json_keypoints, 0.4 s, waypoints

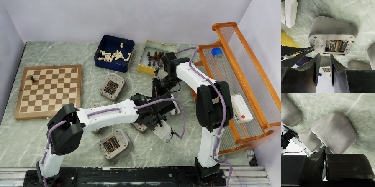R 302 -106 85, -14 55 -82, -2 -83 -55, 0. L 243 -83 100, 30 -23 -93, -67 64 -38, 22. Camera -171 -6 968, 51 -5 -86, -2 -100 5
{"right": {"points": [318.8, -172.3, 184.0, 302.0, -98.1, 90.6, 301.6, -114.8, 79.6]}, "left": {"points": [207.1, -55.6, 211.5, 229.1, -69.8, 92.6, 257.0, -96.3, 108.2]}}

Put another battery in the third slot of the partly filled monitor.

{"right": {"points": [322.7, -181.2, 162.8, 306.7, -113.1, 64.8, 306.5, -130.4, 54.8]}, "left": {"points": [207.0, -56.5, 206.5, 234.4, -72.5, 90.1, 251.1, -88.8, 99.0]}}
